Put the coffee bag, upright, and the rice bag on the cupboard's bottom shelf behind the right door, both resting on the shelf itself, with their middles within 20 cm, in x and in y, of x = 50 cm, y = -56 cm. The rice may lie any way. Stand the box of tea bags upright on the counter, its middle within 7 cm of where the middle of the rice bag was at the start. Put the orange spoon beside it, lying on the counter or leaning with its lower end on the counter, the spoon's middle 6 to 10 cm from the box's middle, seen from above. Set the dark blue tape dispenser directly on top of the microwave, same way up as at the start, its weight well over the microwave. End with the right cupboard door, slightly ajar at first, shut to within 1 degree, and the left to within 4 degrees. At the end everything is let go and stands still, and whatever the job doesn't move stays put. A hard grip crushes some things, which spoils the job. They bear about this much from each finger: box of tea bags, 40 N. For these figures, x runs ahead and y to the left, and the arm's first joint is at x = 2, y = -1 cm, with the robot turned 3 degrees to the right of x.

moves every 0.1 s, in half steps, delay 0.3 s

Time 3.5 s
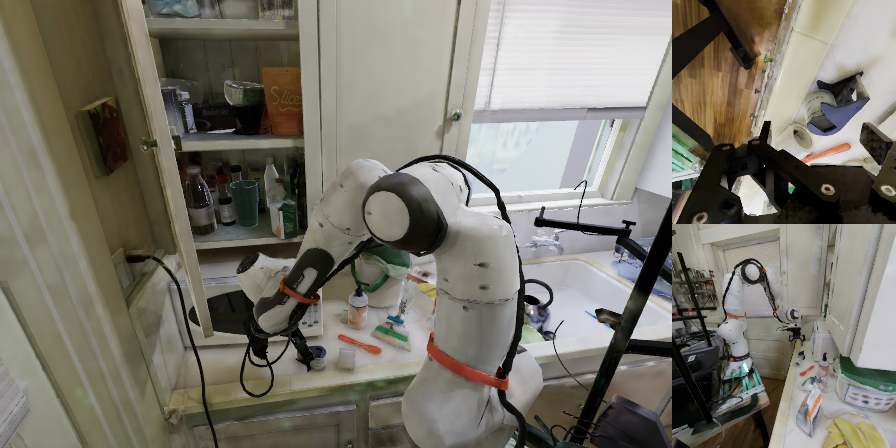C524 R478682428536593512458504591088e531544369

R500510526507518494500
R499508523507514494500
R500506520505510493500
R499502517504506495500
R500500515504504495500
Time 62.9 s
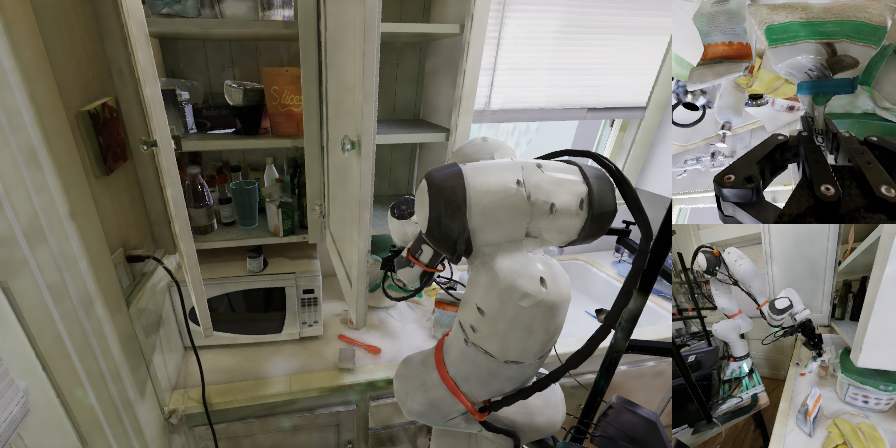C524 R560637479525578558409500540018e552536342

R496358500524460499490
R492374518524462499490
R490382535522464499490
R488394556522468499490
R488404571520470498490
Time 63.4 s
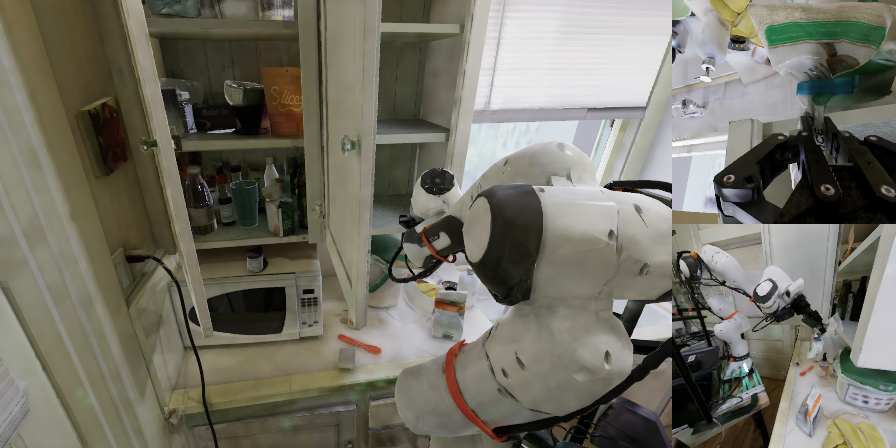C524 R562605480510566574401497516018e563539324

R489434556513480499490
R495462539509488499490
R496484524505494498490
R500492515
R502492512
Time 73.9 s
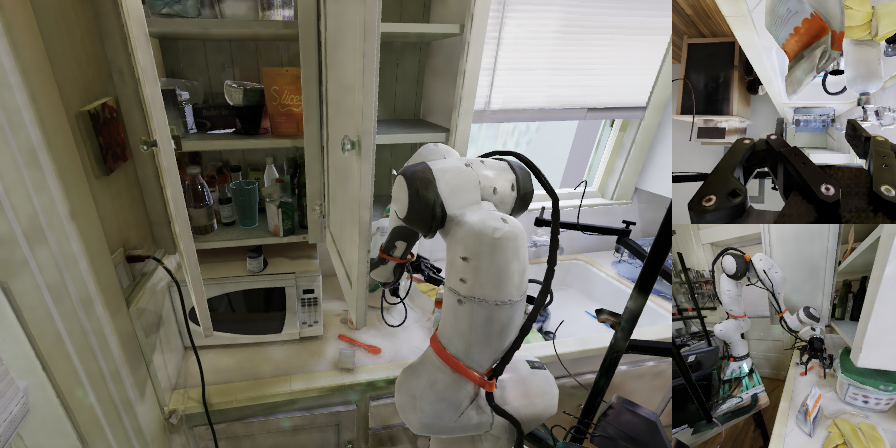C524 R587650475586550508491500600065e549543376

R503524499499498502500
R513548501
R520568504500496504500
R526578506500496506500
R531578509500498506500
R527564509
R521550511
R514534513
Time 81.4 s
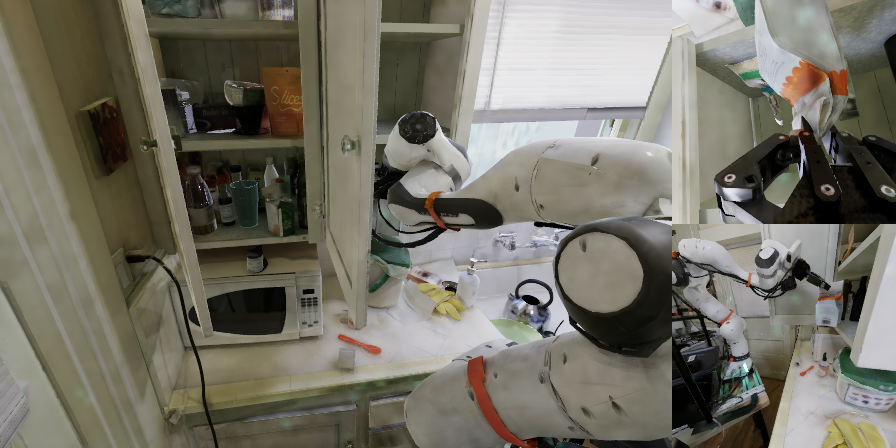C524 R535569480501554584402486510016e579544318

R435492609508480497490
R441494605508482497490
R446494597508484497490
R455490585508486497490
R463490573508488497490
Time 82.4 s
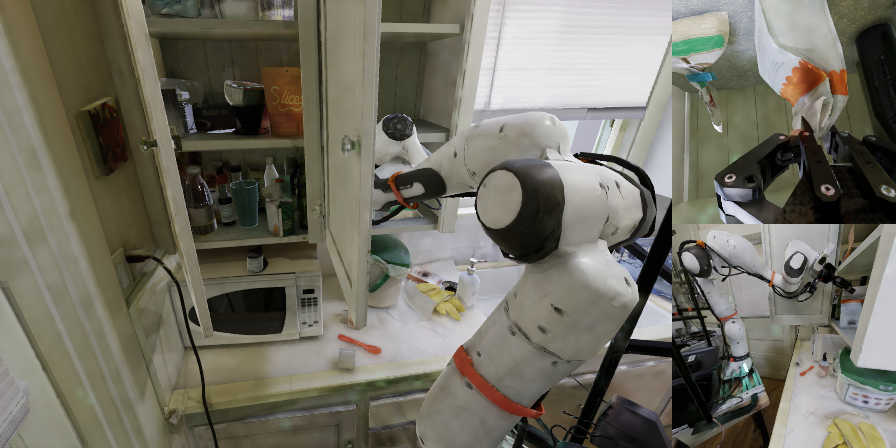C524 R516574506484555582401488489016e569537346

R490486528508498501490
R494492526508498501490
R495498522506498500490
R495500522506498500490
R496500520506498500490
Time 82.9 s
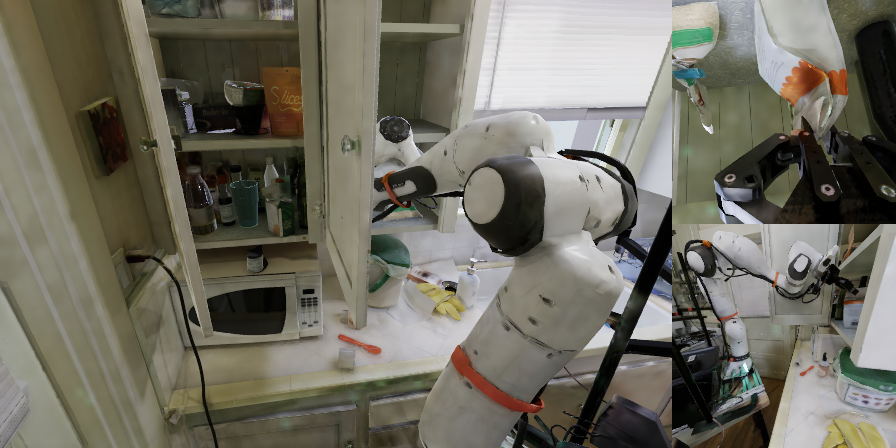C524 R515574508483555582401489487016e567537350

R497500518
R497500518
R497500516
R497500516
R496500514
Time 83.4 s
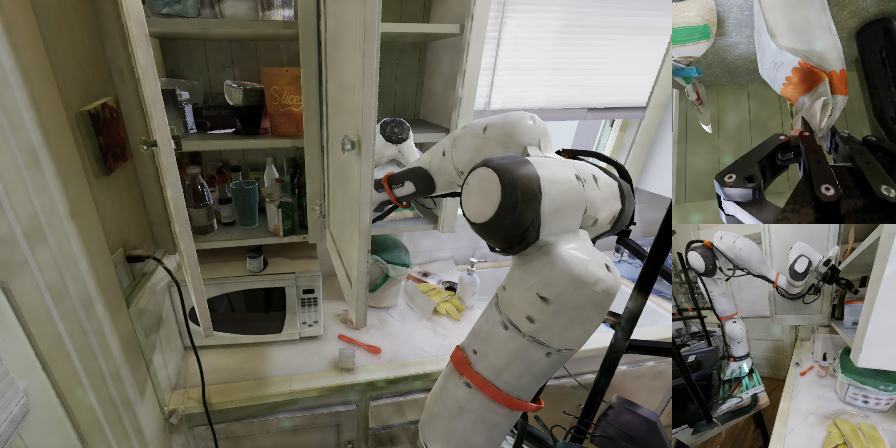C524 R515574509483554583402489487016e567537350

R498500510
R499500508
R500500504
hold
hold
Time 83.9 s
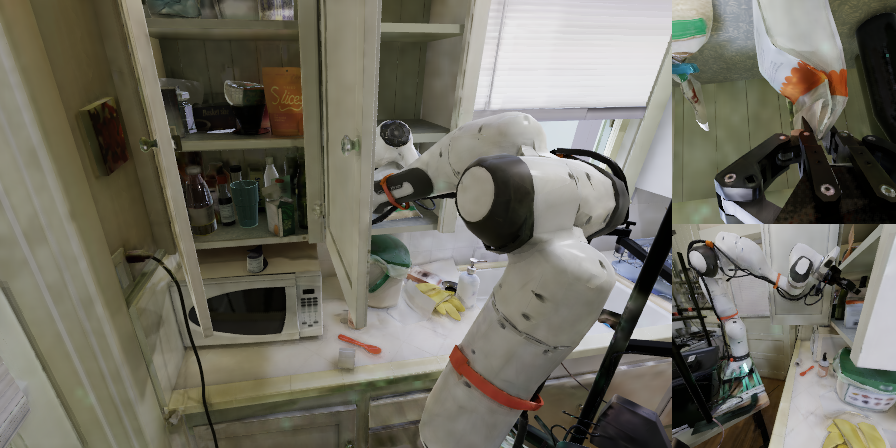C524 R514574511482552584402489486016e566537351

hold
hold
hold
R503500497500500500540
R502500496500500500540
R502500494500500500540
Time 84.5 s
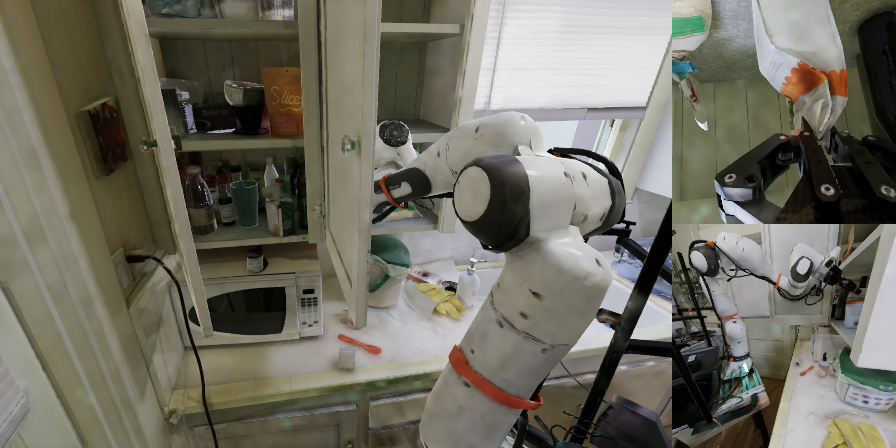C524 R514574511482552584402489486016e565537352

R499498493500500500534
R498496473500500500525
R499494456500500500515
R504488428498500499506
R512486403
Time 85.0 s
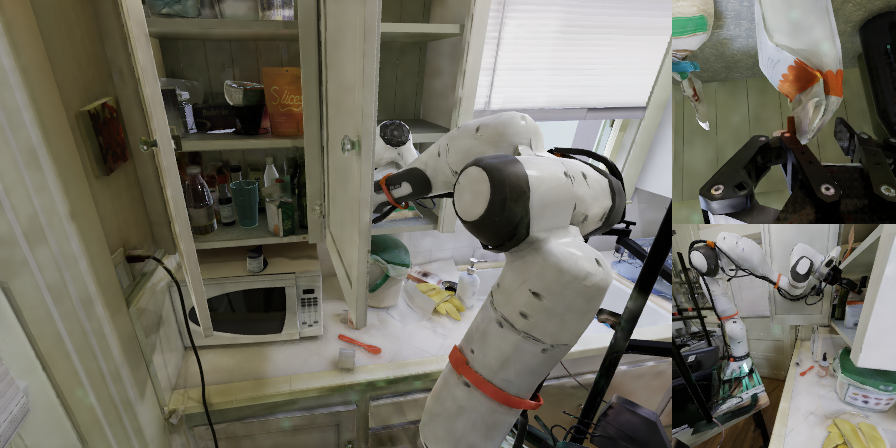C524 R514575511482552584402489486049e565537351

R525480385495500502500
R535478376495498502500
R542476374493496501500
R545478373493494501500
R545480373492492499500
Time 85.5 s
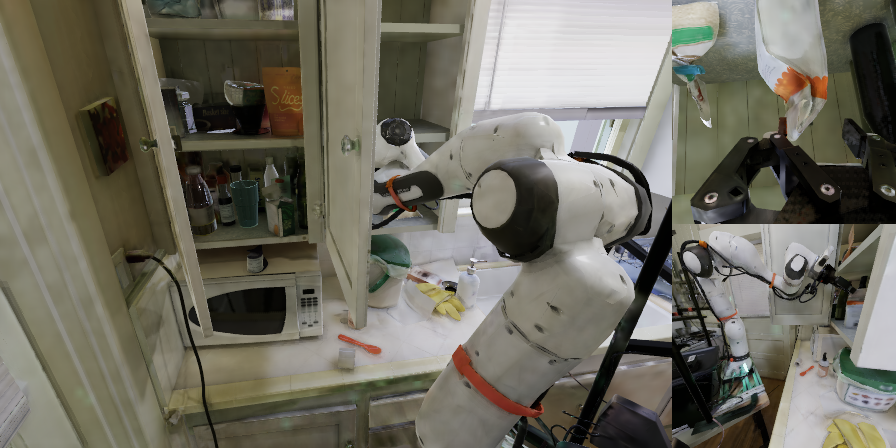C524 R515572503482553583402490485060e570538345

R540482374492492499500
R536484372493492497500
R530484372493492497500
R527486373494494498500
R527486375494496498500
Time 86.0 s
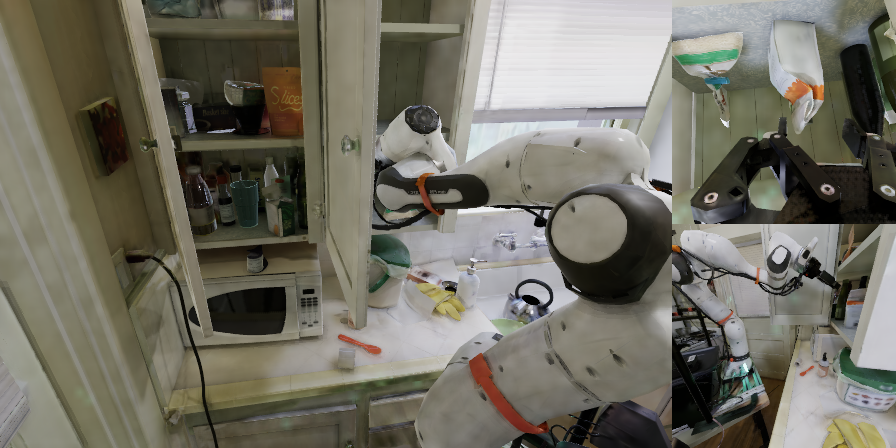C524 R522568486480556580402489483060e585543330

R528488377494496498500
R528488377493498497500
R528490377495498496500e534570408
R527490379495500496500e527570409
R527492379496502494500
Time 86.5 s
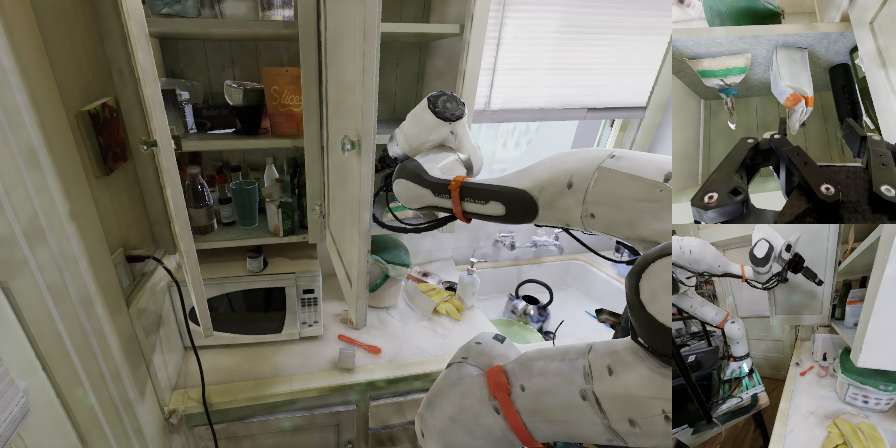C524 R527564468478560577403490480060e597552317

R526494381496504494500
R522494381497504492500
R522494381497506492500
R521494383497506492500
R520496385497508492500
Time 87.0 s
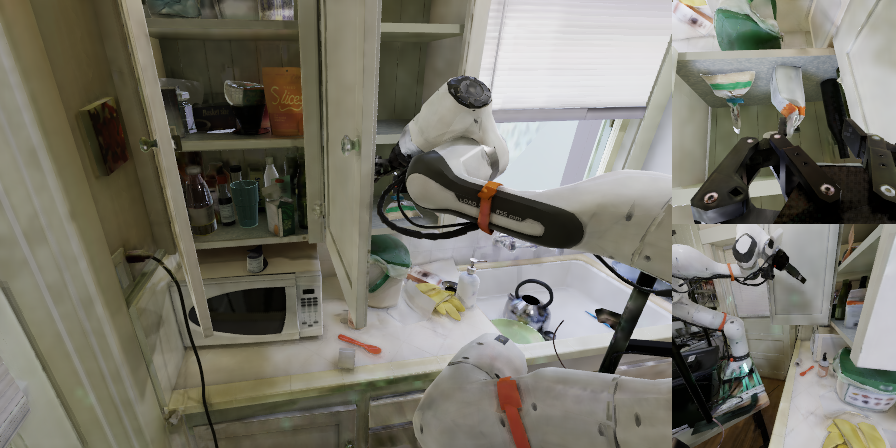C524 R530560449478563575403491479060e602563305

R519496387499510493500
R519498389499512491500
R520498389499512491500
R520498389499514493500
R522498392499514493500
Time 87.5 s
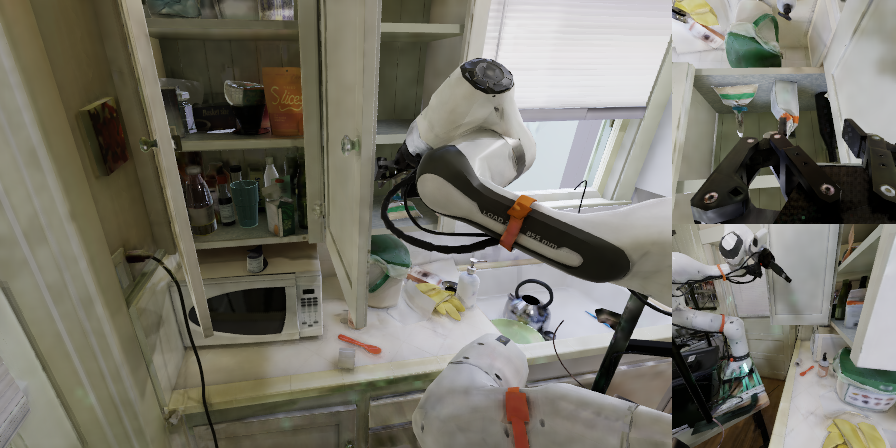C524 R531557430482566573402495480060e605572297

R522496392498516495500
R521492394498516495500
R523490395498518495500
R523488395499518493500
R522488396499518493500
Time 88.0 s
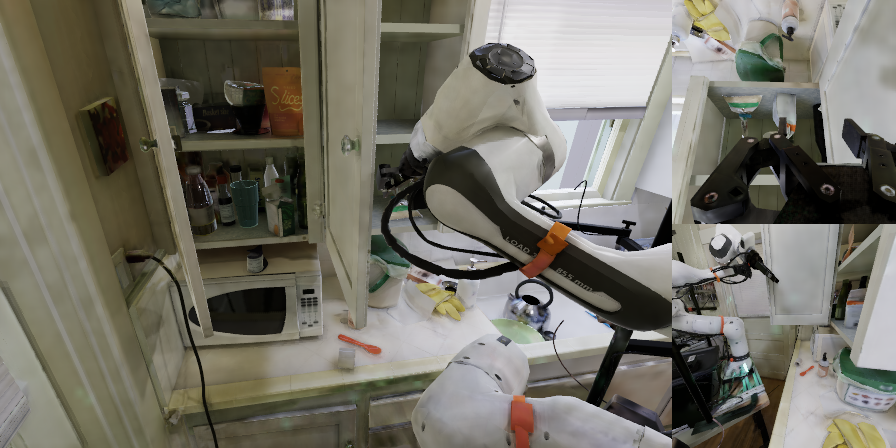C524 R531556411486568572402500482060e605581290

R516488396500518496500
R511488396500520496500
R499490400500520496500
R487492401500520496500
R469496413500520496528
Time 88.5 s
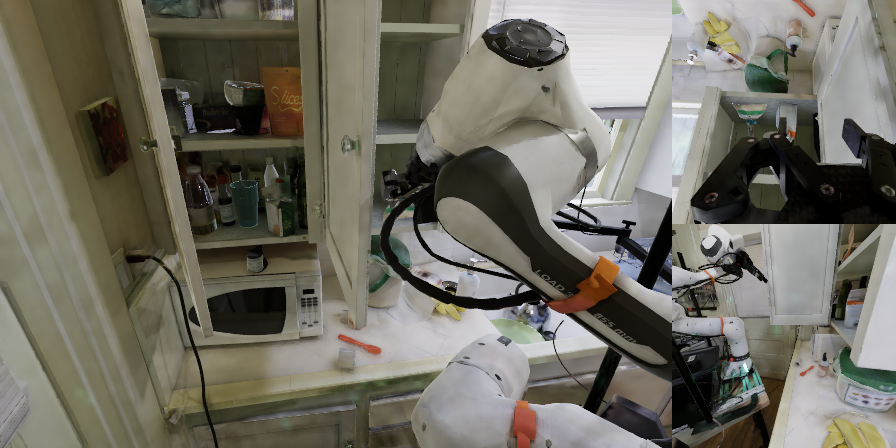C524 R532554393492570571401504484060e604587286

R456500423500520496528
R470502448501520498525e471486486
R465502466501518498515e473476493
R460504477500516500506
R456504481498516499500
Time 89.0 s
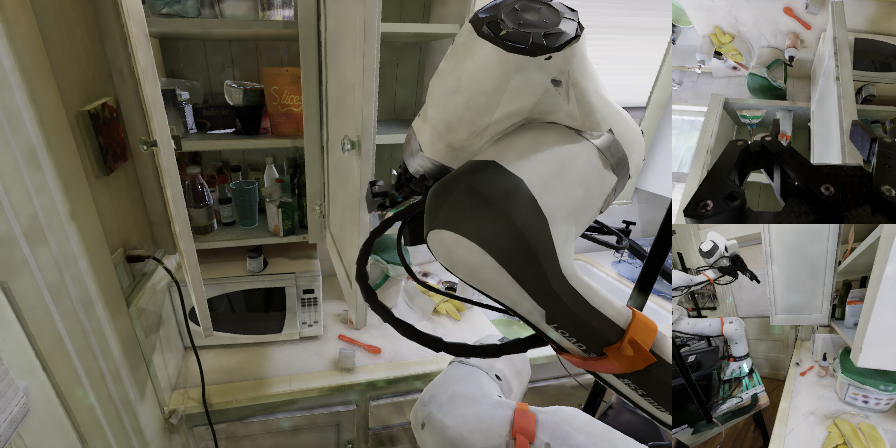C524 R524553375497569572401508488082e601589282

R465502485498514499500
R469502491500514500500
R474500494499514502500
R476500496501514503500e480476500
R477500497501514503500e481478499
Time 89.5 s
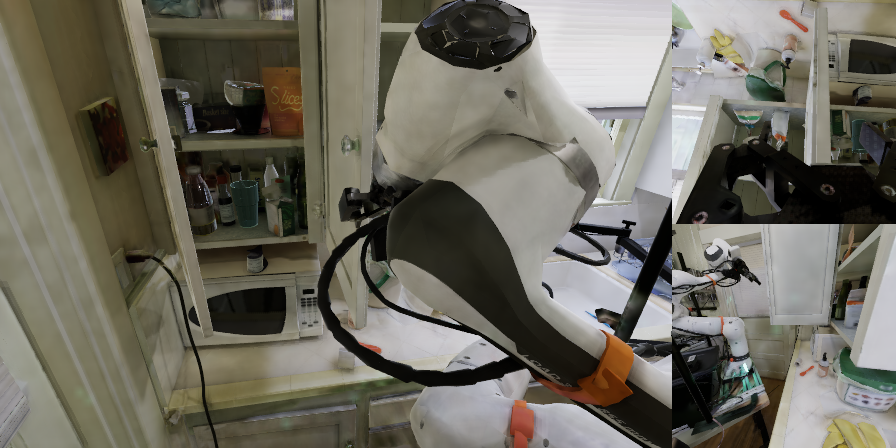C524 R517554372499569572401509490088e599586281

R477498497501514503500
R477498499501512503500
R477498499503512503500
R478498500503512503500
R485498500503512503500
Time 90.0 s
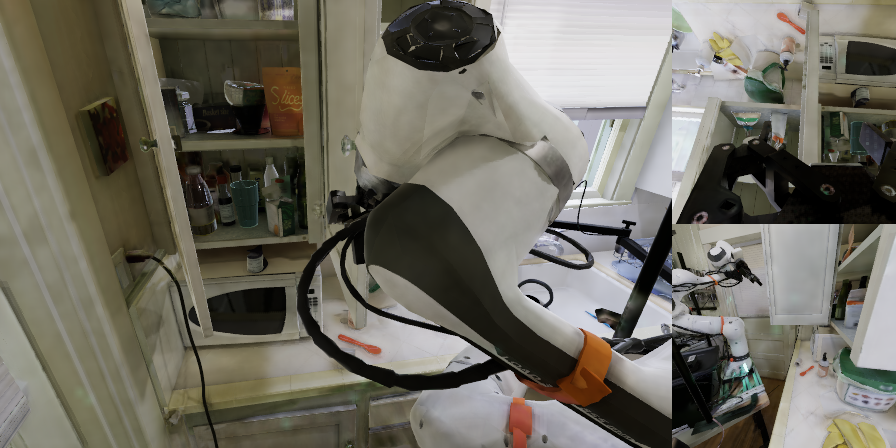C524 R513555372500570572401509491088e597583282

R491496501503510503500
R496494500503510503500
R497494501503510503500
R497494501503510503500
R497496501503510503500
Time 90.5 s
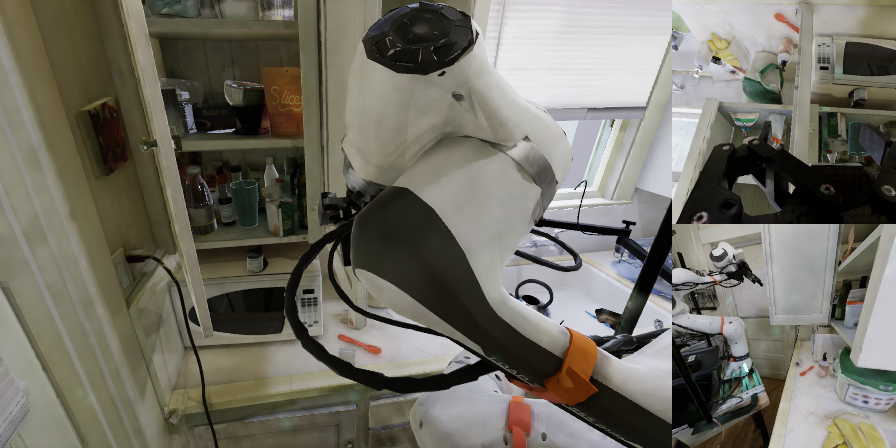C524 R511556371500570571401509491088e596582282

R497496501504510502500
R499496502502508501500
R501496503503506499500
R504498502
hold
hold
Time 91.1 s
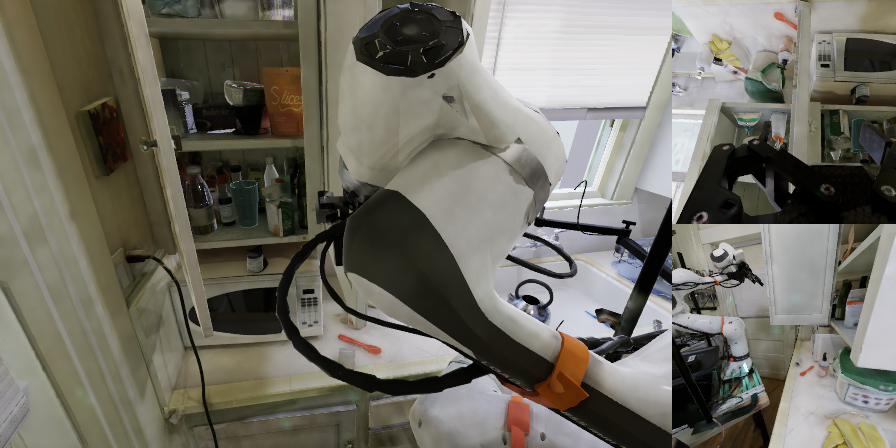C524 R510555371502569572400508495088e595581282

hold
hold
hold
hold
hold
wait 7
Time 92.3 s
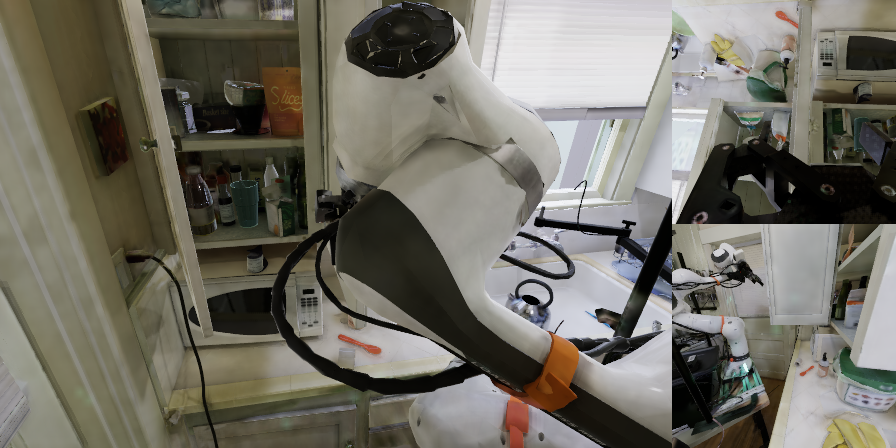C524 R510555371503569572400508496088e594581281

R503498503
hold
hold
hold
hold
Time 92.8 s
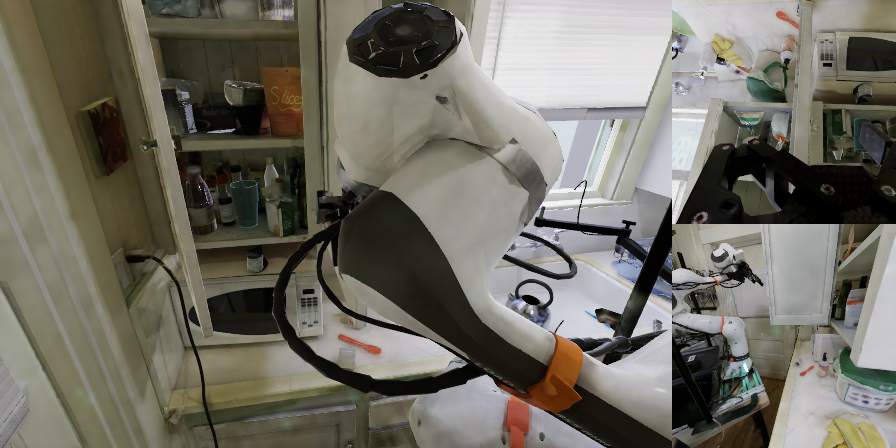C524 R510555371503569572400508496088e595581281

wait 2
R502500512499502502500
R501500522498506504500
R507502546498512506500
R506502568499518508500
R508502584498522510500
R510500591498522510500
R520500576497518507500
R530498558497514507500
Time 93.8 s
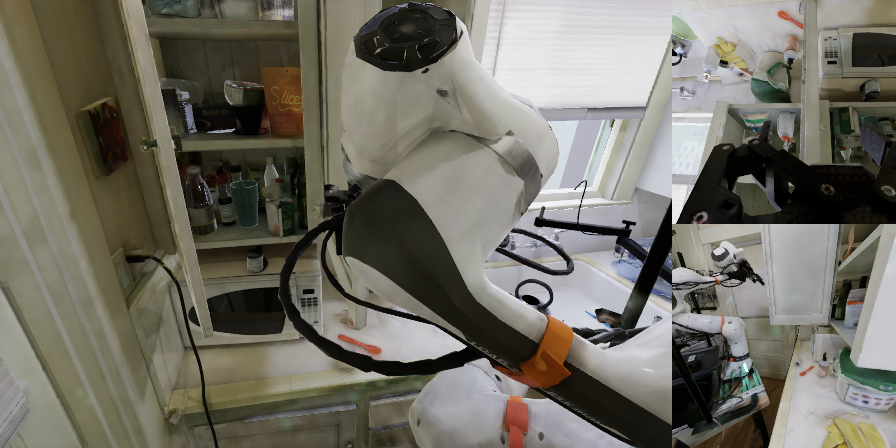C524 R513555376504570572400505501088e594580282

R545498543499512508500
R559498536499510508500
R571500537499510508500
R583502539499512508500
R592504539497514507500
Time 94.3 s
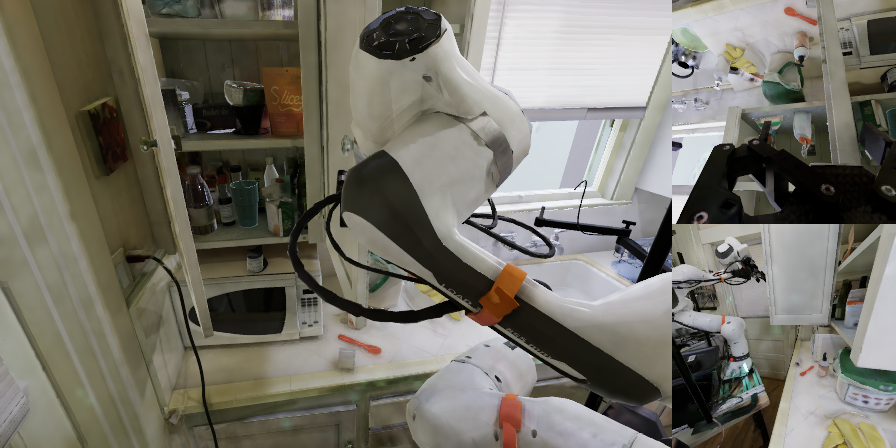C524 R519555387509572569401501511088e590577281

R595506538497514507500
R597506538496514505500
R597506537496514505500
R597508538494514504500
R593508541494514504500
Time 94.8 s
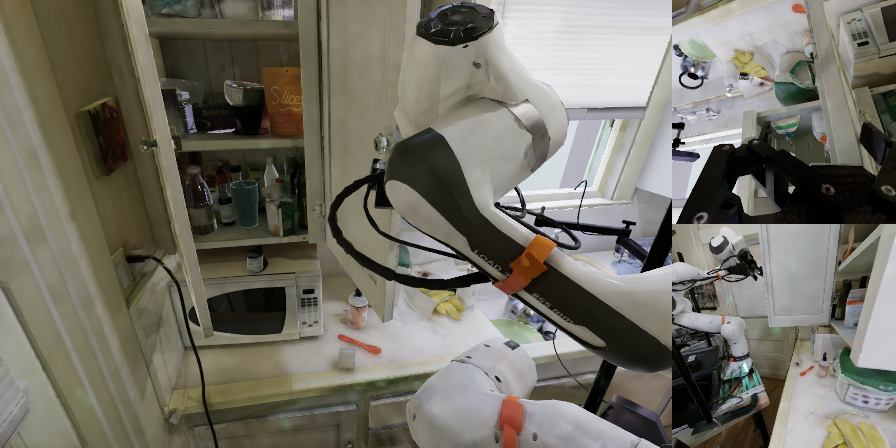C524 R534554395509575566402495519088e593579282

R590510544495514502500
R589508546495512502500
R583508555495512502500
R578506561497510503500
R573504570497510503500
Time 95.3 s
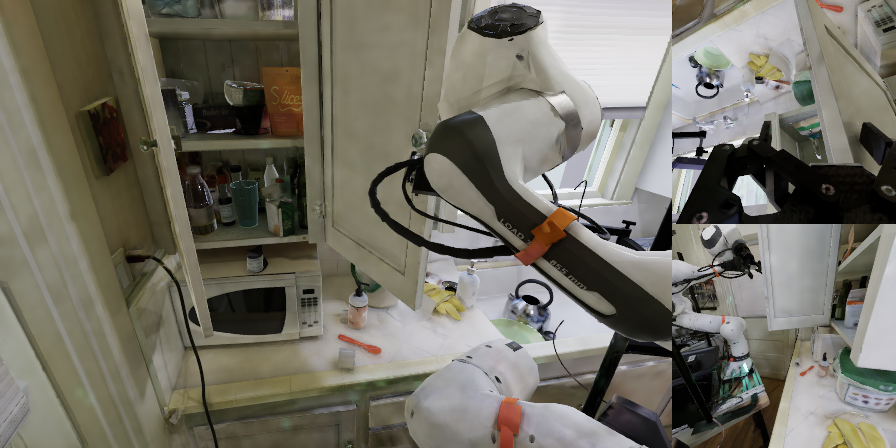C524 R551555402511578562404491528088e593579282

R571504573497510501500
R569502579496510500500
R565498582496510500500
R564496585496510500500
R562494589496510500500
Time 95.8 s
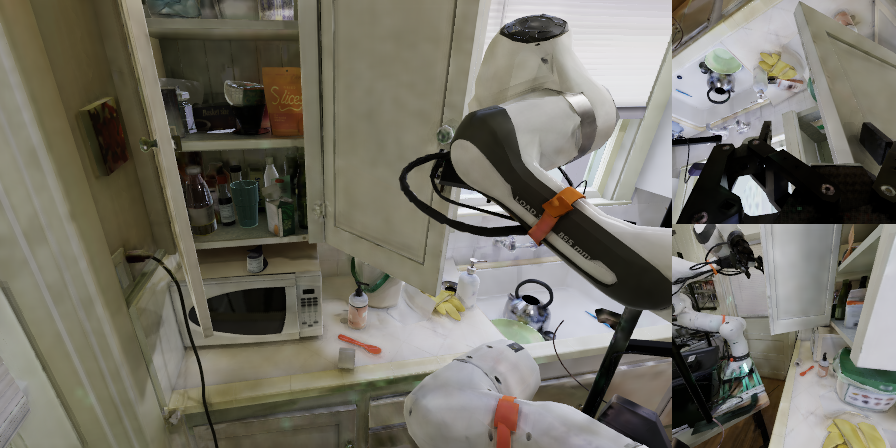C524 R566558412512580559407489535088e593577284

R559496592496508498500
R556496595496508498500
R553496596496508498500
R550496599498508499500
R546496602498506499500
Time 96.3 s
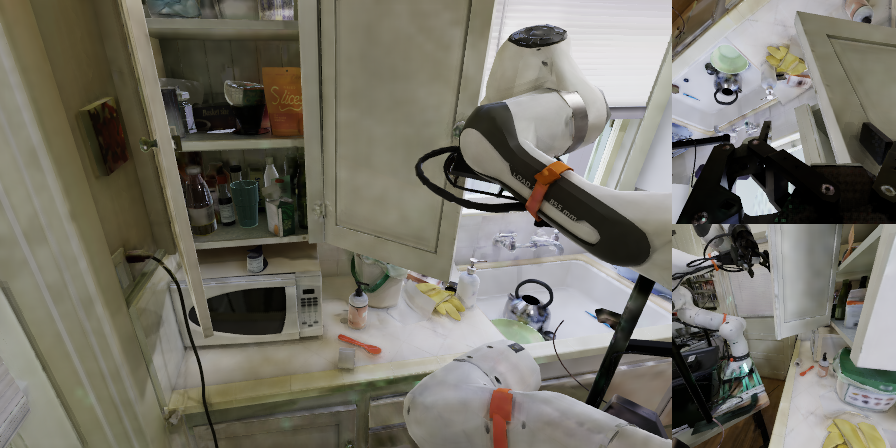C524 R577560426514582556409488541088e593569289

R543496605499506497500e466428566
R538498607e468430571
R533498607497504497500
R530498610497504497500
R526498613
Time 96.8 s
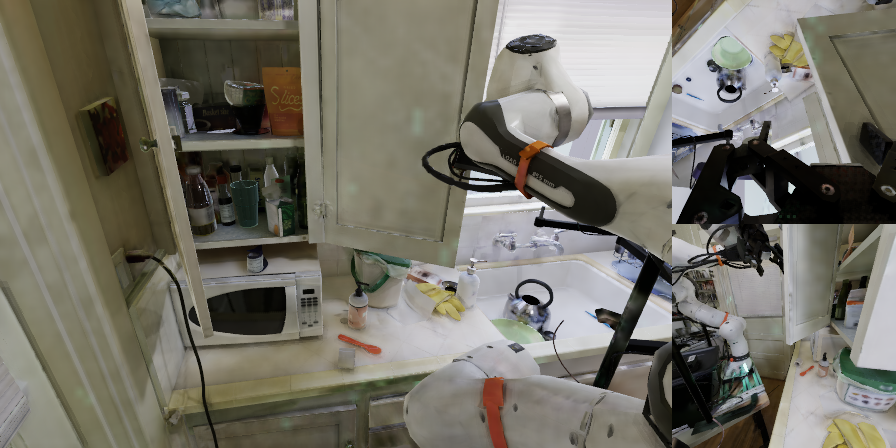C524 R585562442516583554412487545088e590560298

R519498614499502497500
R517500615
R510500615499502497500
R508500616
R501500617
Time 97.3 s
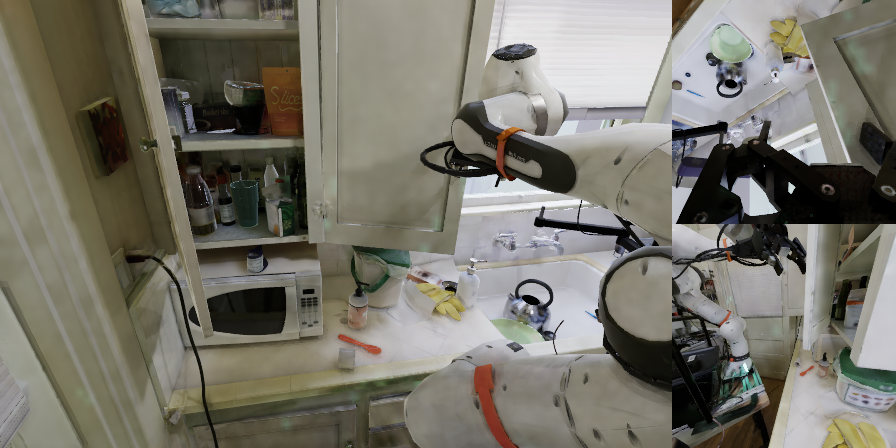C524 R591564459518584552413489548088e587550311

R498500614501500498500
R495496589
R493496578
R491494568
R491494563
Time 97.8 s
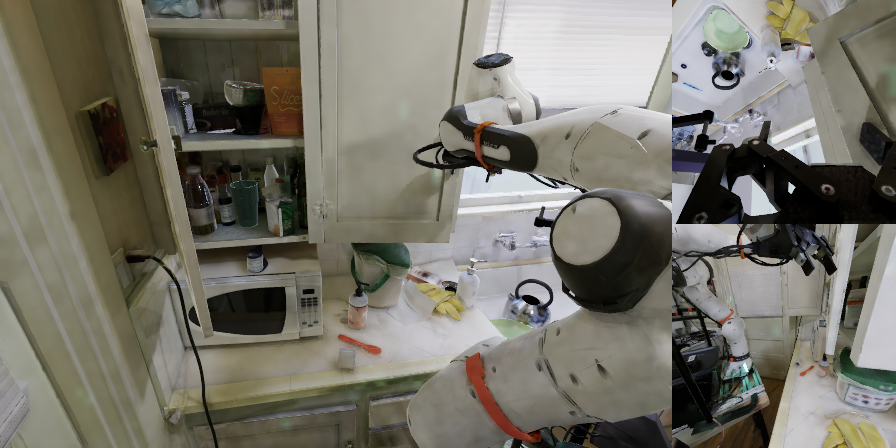C524 R592567476521583551414491550088e583543325

R492492551
R490492546
R489492541
R490492535503498503500
R491494533
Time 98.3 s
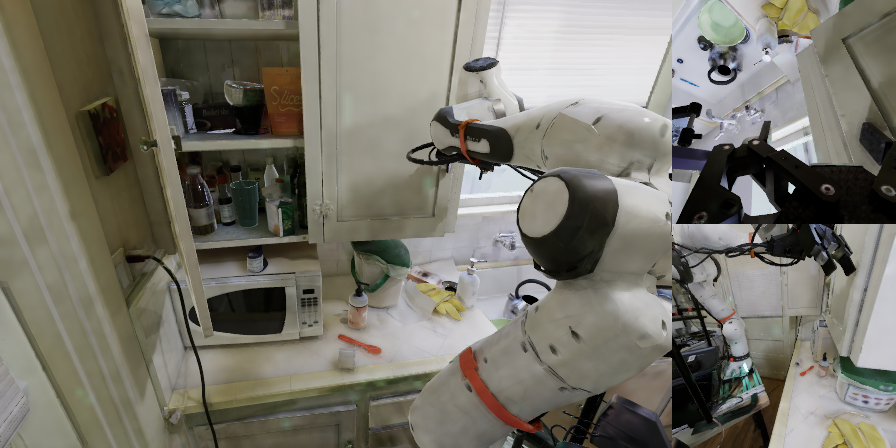C524 R592568486523583550414493551088e579540334

R489494532
R488494534
R488494534
R488494534
R490494528
